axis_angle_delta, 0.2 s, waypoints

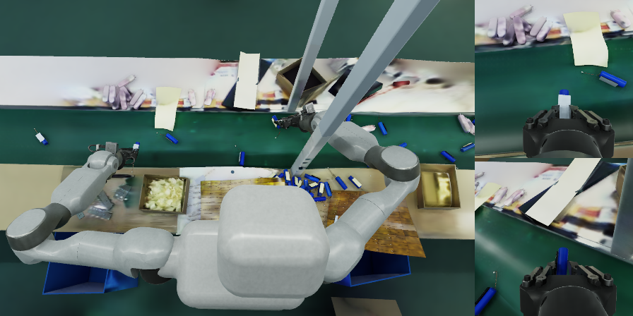R 610 -160 60, 36 52 -77, 53 -80 -29, 25. L 456 493 59, 53 -6 -84, -10 -99 0, 19. Camera 16 6 1336, 30 1 -95, 2 -100 -1

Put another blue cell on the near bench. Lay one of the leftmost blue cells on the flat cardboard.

right position: -1.8 -3.3 0.5; rotation: -0.39 -0.43 -0.82 1.2; gripper: 0.7
left position: -1.1 -0.5 1.0; rotation: -0.07 -0.06 -1.00 8.5; gripper: 0.8
